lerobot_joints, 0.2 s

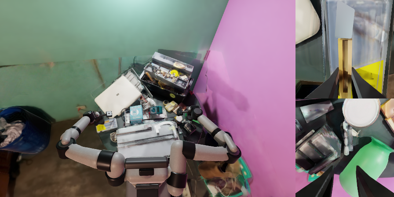R joints -20 87 -20 -131 -10 32 -78, 402 -339 107, 0 -6 -100, 100 -4 1, 31. L joints -70 68 -83 -91 20 19 -53, 401 342 65, 3 -16 -99, -97 -26 1, 16. Camera -128 -7 1247, 53 -1 -85, -3 -100 -1
{"right_j1.pos": -20.3, "right_j2.pos": 87.4, "right_j3.pos": -20.0, "right_j4.pos": -131.1, "right_j5.pos": -9.9, "right_j6.pos": 32.1, "right_j7.pos": -78.5, "right_grip.pos": 35, "left_j1.pos": -70.0, "left_j2.pos": 68.2, "left_j3.pos": -83.4, "left_j4.pos": -90.9, "left_j5.pos": 20.1, "left_j6.pos": 18.6, "left_j7.pos": -52.8, "left_grip.pos": 18}

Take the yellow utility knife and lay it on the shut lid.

{"right_j1.pos": -20.3, "right_j2.pos": 86.9, "right_j3.pos": -20.0, "right_j4.pos": -130.6, "right_j5.pos": -10.3, "right_j6.pos": 32.4, "right_j7.pos": -79.2, "right_grip.pos": 35, "left_j1.pos": -69.9, "left_j2.pos": 68.3, "left_j3.pos": -83.2, "left_j4.pos": -90.9, "left_j5.pos": 20.0, "left_j6.pos": 17.7, "left_j7.pos": -52.4, "left_grip.pos": 11}
